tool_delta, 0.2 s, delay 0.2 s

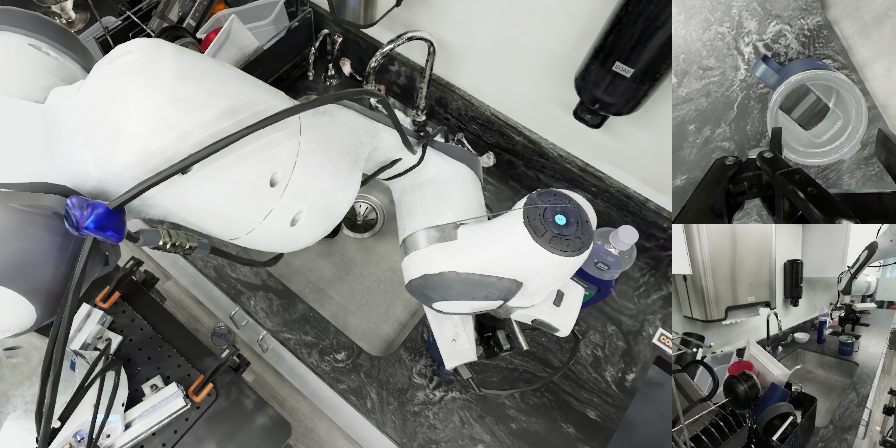R 203 749 213, 0 100 1, -27 -1 96, 69. Camera 899, 0 89 45, 100 0 0

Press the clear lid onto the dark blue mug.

R500499501500500501499
